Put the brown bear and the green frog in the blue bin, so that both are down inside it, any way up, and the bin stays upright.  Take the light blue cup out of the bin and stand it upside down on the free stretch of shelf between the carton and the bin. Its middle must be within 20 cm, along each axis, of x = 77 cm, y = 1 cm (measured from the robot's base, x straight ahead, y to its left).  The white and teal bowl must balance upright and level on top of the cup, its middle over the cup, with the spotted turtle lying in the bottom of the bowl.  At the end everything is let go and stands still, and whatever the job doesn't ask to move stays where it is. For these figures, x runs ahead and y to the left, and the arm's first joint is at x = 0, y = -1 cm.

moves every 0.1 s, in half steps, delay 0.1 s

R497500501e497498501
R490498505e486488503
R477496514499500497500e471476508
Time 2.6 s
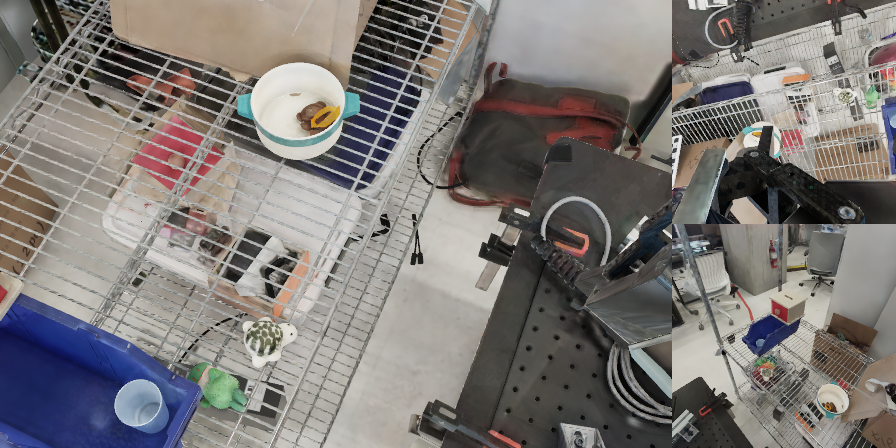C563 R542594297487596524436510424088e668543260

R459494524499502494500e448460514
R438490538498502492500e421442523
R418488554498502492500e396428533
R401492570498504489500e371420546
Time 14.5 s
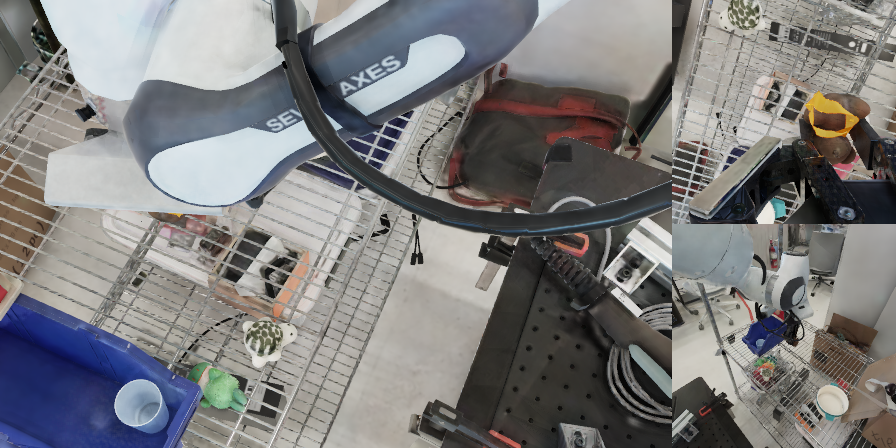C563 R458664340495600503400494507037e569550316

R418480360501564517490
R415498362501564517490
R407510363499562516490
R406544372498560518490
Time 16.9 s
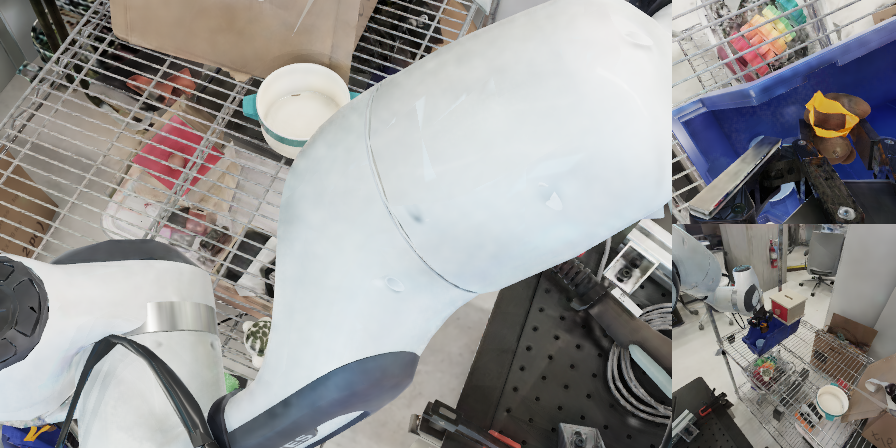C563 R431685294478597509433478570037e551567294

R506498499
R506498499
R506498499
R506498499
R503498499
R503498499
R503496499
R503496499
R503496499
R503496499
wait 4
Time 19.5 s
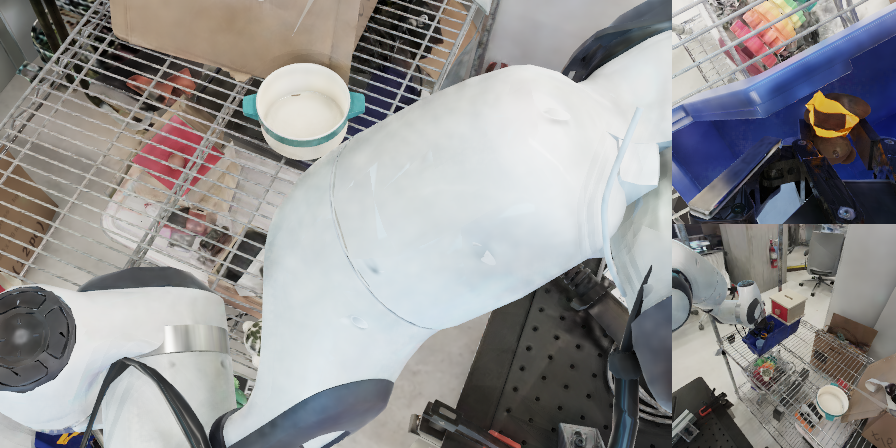C563 R434702296482598510436481575037e546576293

R460538500500502507490
R462526500502500508490
R465518499502500508490
R469512497502500508490
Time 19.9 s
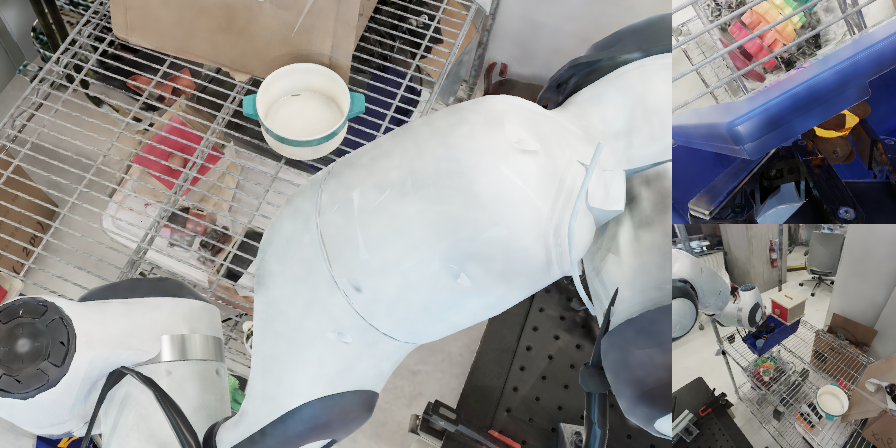C563 R432706297482598510437481575037e545581292

R471510498500500507490
R473512497500500507490
R476512497501500506490
R482512498
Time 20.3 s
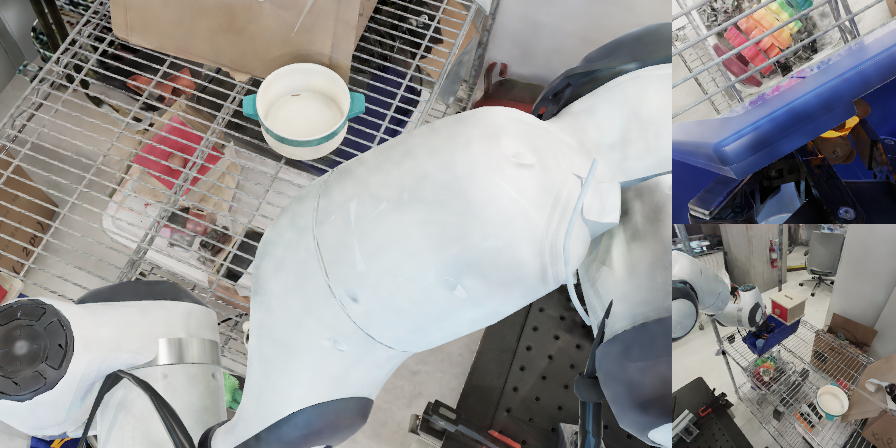C563 R430706296480597510438479575037e544582292

R491508499
R494502501
R501498503
R502494504
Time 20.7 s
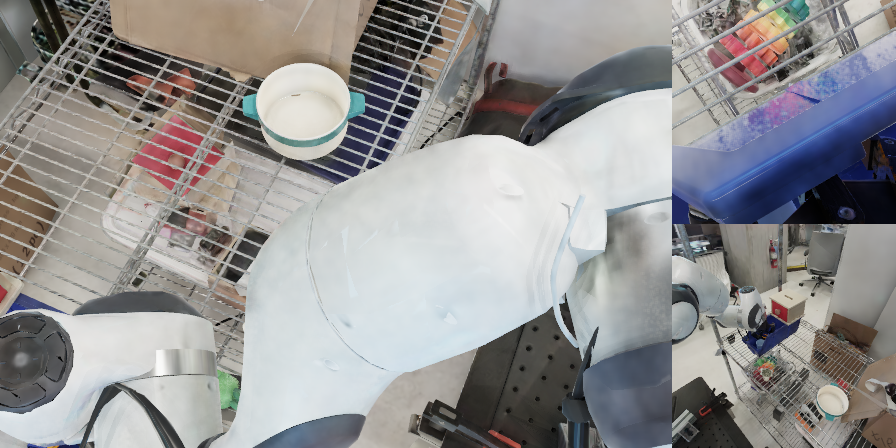C563 R428708296478597511438478575037e544585290

R503496502
R504496500
R507498500
R507498500
R507498500
R507498500
R507498500
R507498500
R506498499
R506498499
R507498497
R507498497
R504496498
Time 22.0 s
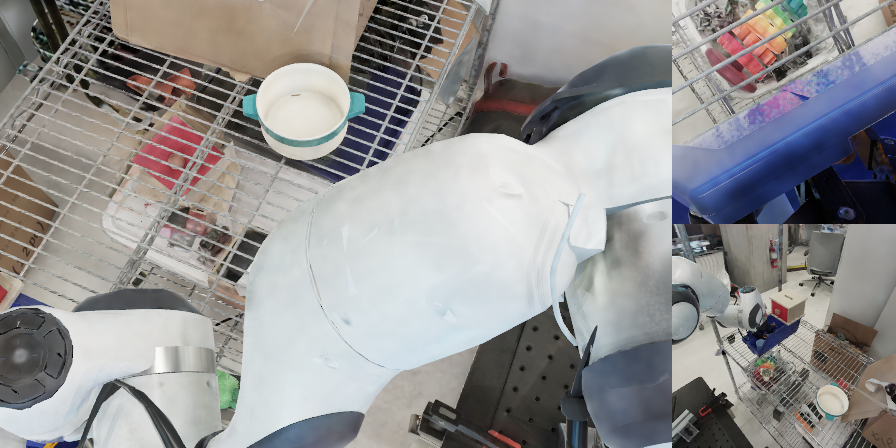C563 R428708297478597511438478575037e544585290

R504496498
hold
hold
hold
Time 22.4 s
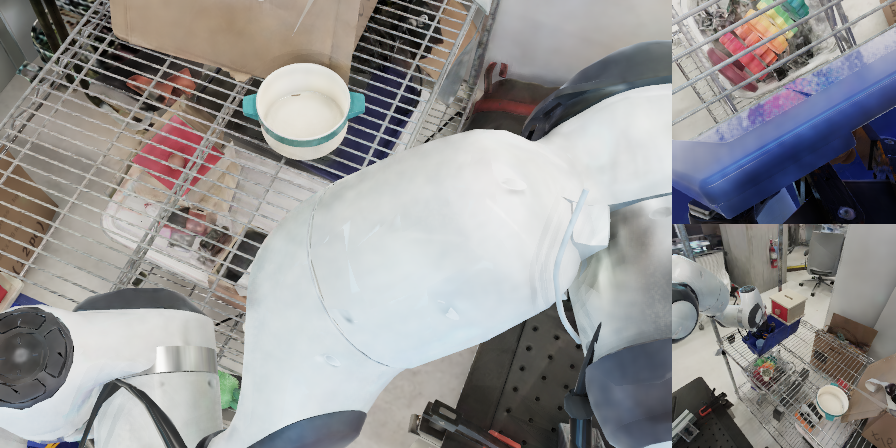C563 R429708296479597511438478575037e544584290

hold
hold
hold
R497502501500500500514
R497502501500500500513
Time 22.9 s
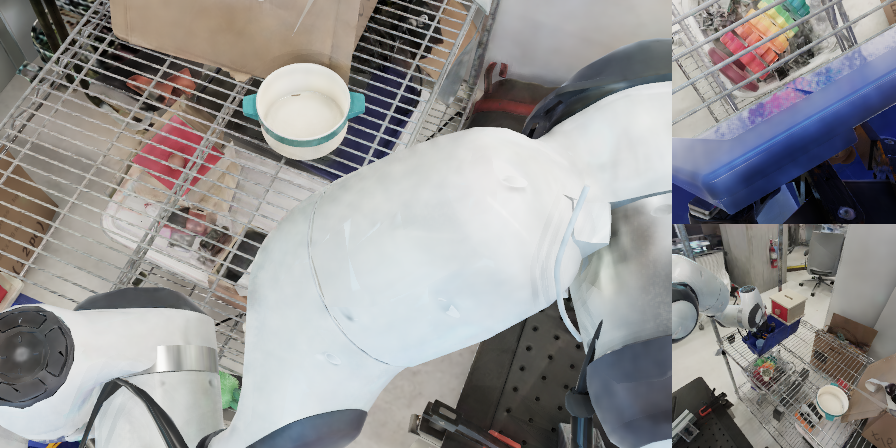C563 R429708296479597510438478575037e544584291

R497502501500500500513
R497502501500500500507
R498502499
R498502499
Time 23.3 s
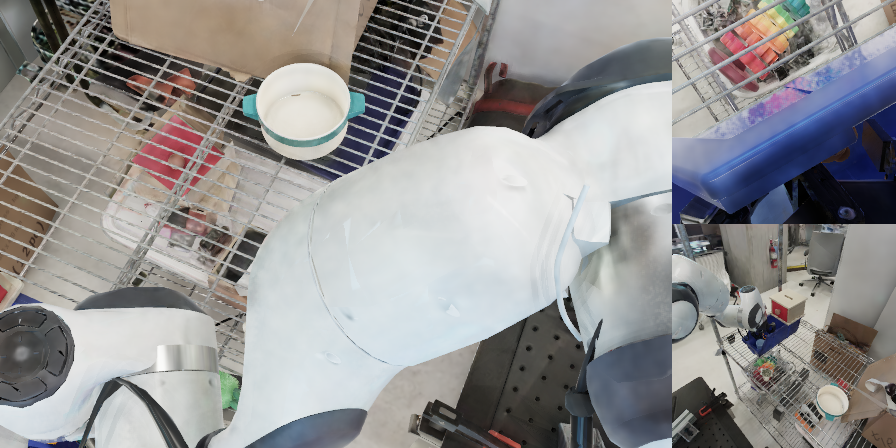C563 R429708296479597510438478575050e544584291

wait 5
R500488500
R501474498
R506450499
R509426496
R517416496501494498500
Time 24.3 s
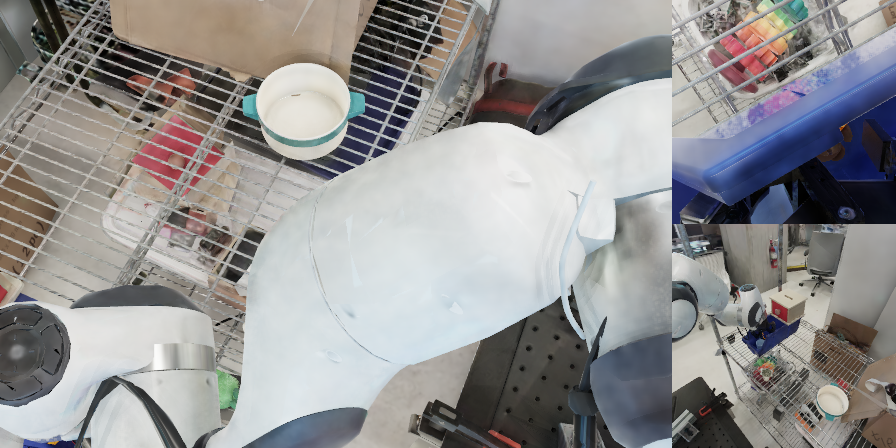C563 R428705296478597510438478575050e544583291

R523414493502486497500
R527426496504476493500e527432496
R530436498505468492500e524440499
R540442504509456489500
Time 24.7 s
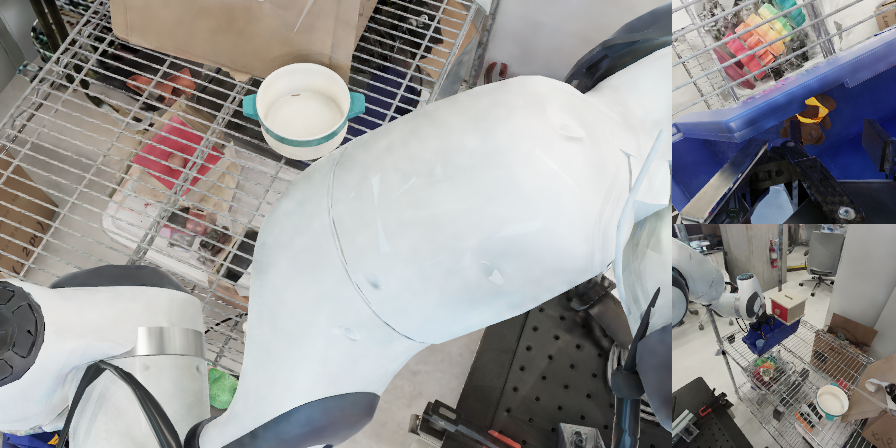C563 R428693295478597510432478570050e547575291

R551442509510444488500
R565444518510434488529
R574444528511426486529
R582448536511422486526
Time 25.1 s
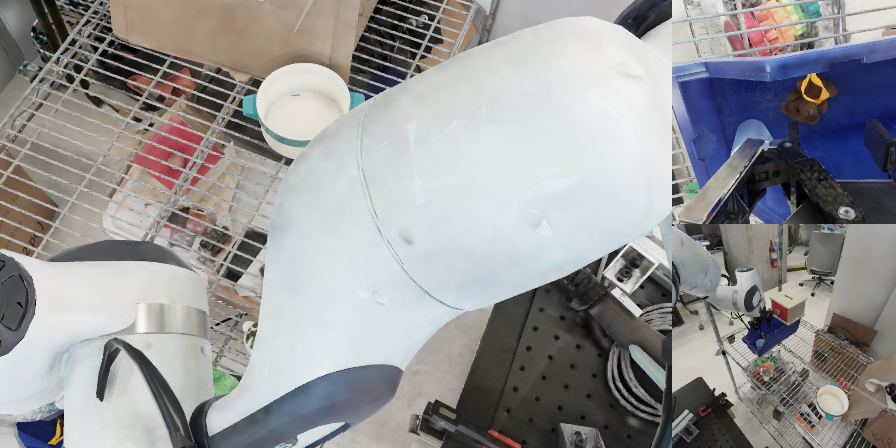C563 R432686296481598508414479547058e550568293

R585452538514420485516
R586458536513420487506
R586462536513420487500
R587466534513418487500
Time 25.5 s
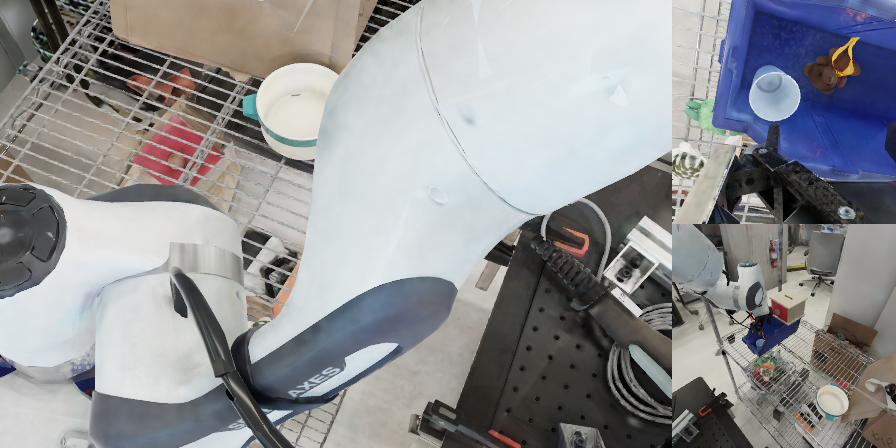C563 R441680301484599506402484508079e556559299

R586470536512418489500
R585474538512418489500
R584478539512418489500
R584482539511418490500
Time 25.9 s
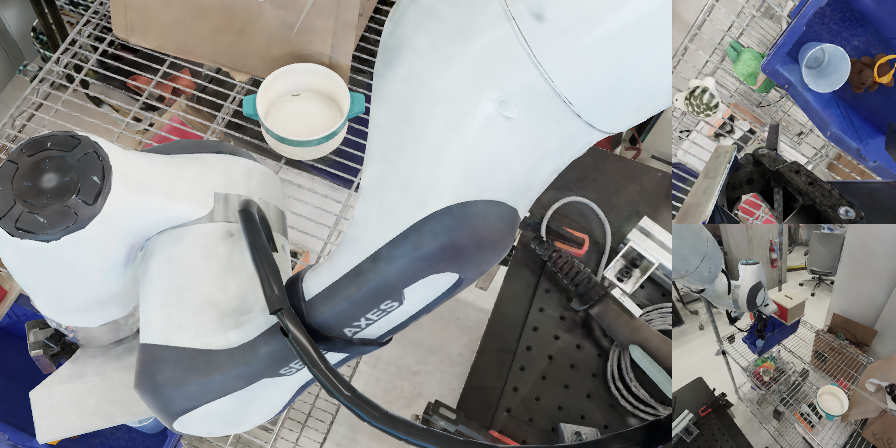C563 R451676306488599504406490466079e562553305

R584486539509418489500
R583494541508418491500
R583500541508418491500
R578510541508418491500
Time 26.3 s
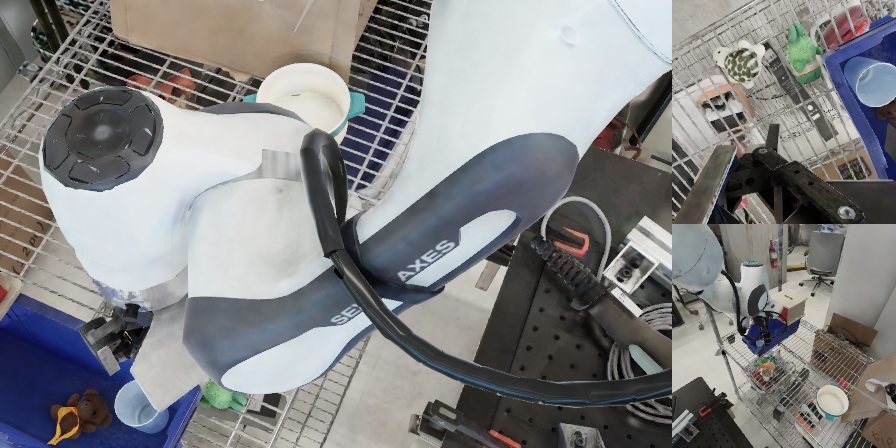C563 R462675310492600502428495431079e568548310

R577518540507418493500
R569530537507418493500
R564540534506418494500
R550554530505418496500
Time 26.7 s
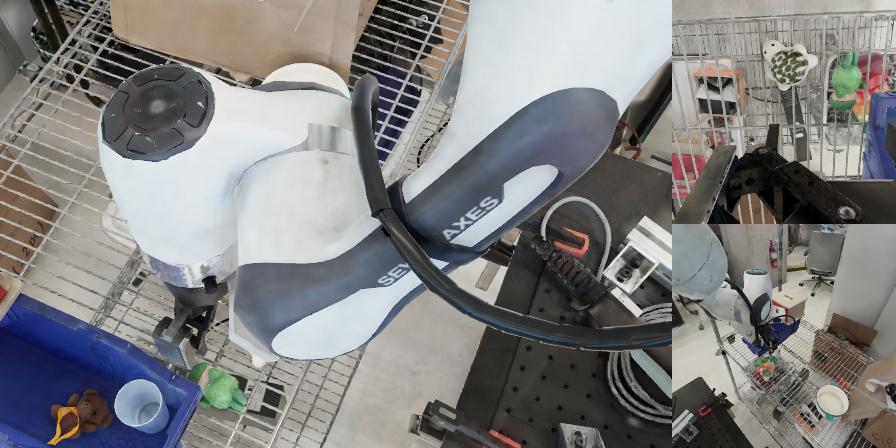C563 R472679316497600501463499407079e572547314

R540564523502418497500
R521574516500424500500
R508580510497430501500
R497572505496442502500
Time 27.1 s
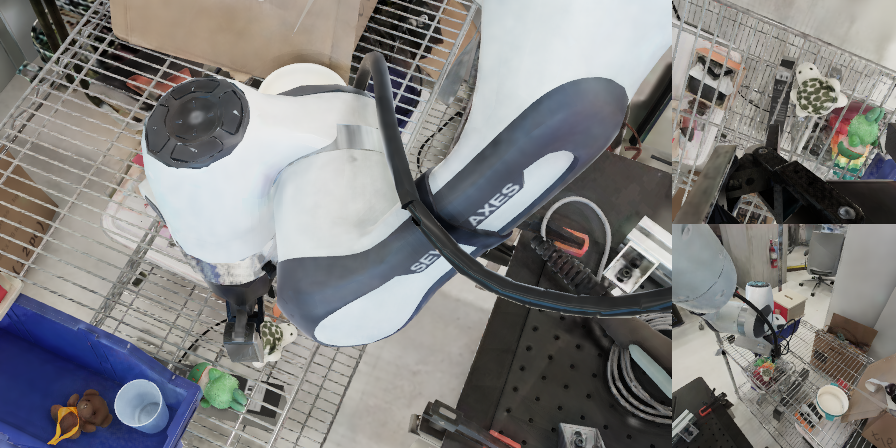C563 R480687319501600501503501400079e573549319

R489562502498452503500
R481540504498470506500
R475524505500484507500
R475512505500492507500
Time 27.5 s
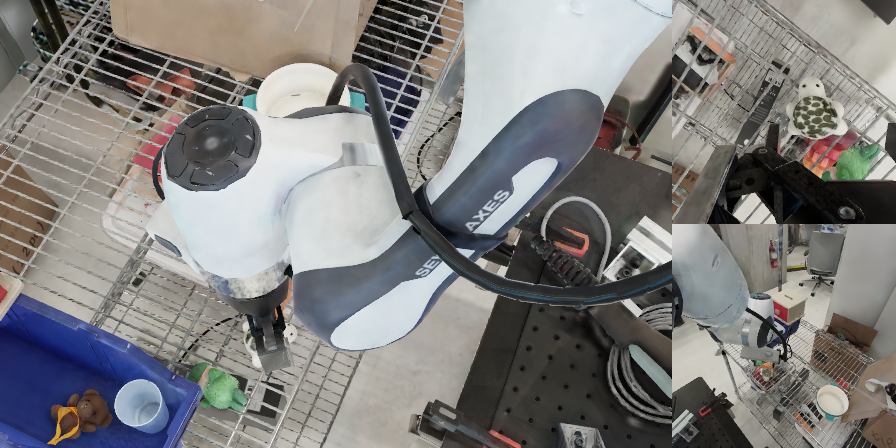C563 R483695319503600500525499403079e570553323

R477506507500496507500
R479506508501498506500
R480506509501500506500
R483508508
